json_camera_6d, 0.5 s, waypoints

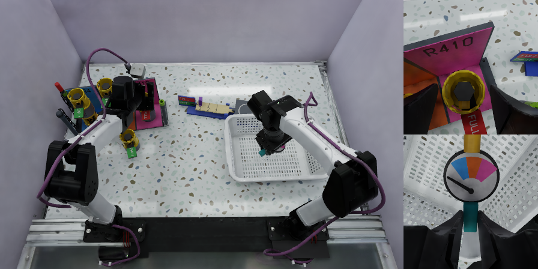R 222 50 923, 28 33 90, 54 72 -43, 18. L -221 -141 1019, 12 -51 85, 99 11 -7, 72. Camera 967, 0 -49 -87
{"right": {"position": [0.222, 0.050, 0.923], "rotation": [0.790, -0.612, -0.027, 0.543, 0.720, -0.432], "gripper": 0.018}, "left": {"position": [-0.221, -0.141, 1.019], "rotation": [0.060, -0.851, -0.522, 0.991, 0.115, -0.073], "gripper": 0.072}}

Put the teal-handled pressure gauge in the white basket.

{"right": {"position": [0.237, 0.068, 0.976], "rotation": [0.769, -0.639, -0.029, 0.578, 0.714, -0.396], "gripper": 0.000}, "left": {"position": [-0.231, -0.080, 0.985], "rotation": [0.075, -0.887, -0.455, 0.990, 0.120, -0.070], "gripper": 0.072}}
